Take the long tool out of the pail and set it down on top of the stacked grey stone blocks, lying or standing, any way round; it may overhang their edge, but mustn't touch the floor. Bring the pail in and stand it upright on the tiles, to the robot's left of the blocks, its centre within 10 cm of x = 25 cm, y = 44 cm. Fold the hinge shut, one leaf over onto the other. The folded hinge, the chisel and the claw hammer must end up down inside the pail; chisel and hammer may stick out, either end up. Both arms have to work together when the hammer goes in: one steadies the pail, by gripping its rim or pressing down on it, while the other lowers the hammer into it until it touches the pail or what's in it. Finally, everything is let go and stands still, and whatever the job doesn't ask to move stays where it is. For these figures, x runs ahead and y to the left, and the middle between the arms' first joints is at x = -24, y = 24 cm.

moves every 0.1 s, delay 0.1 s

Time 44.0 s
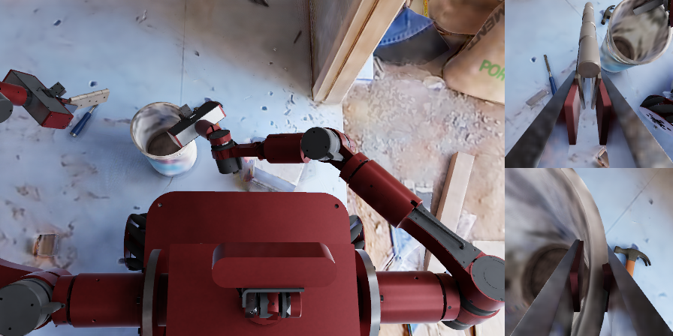C575 R463818379460577550579501562010e555720323 L394773365535591525571492430011e325702282

R500503500
R500503500
R500503500
R499502500
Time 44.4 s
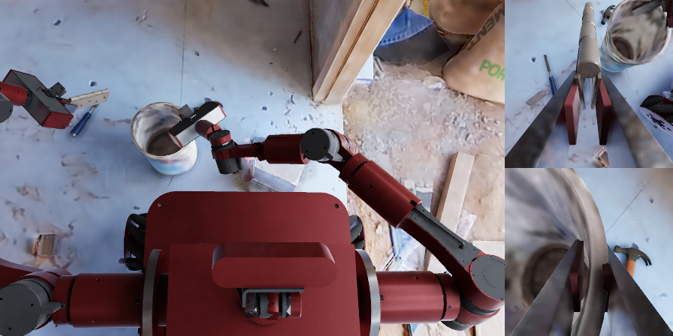C575 R463820379460577550579501562010e555721322 L394773365535591525571492430011e325702282

R499502499
R500503499
R500502500
R500503500
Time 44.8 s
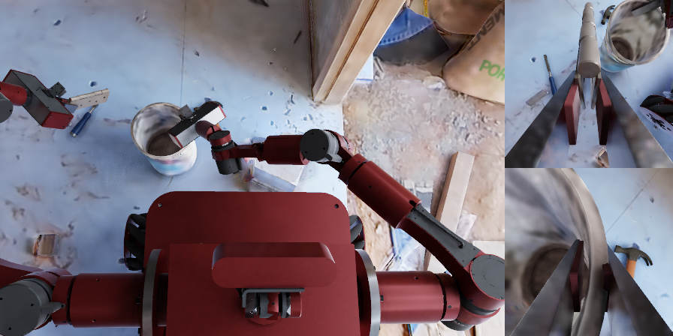C575 R463820379460577550579501562010e555722322 L394773365535591525571492430011e325702282

R500504500
R500502500
R500502500
R500500500
